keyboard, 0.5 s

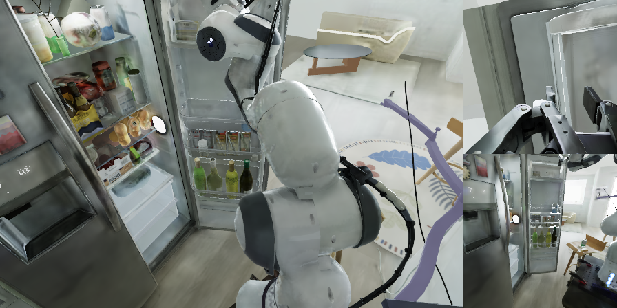R 43 154 870, 26 -5 96, -15 98 9, 36. Camera 1762, -1 66 75, 100 1 0

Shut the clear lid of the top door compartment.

> d5 r7 w38
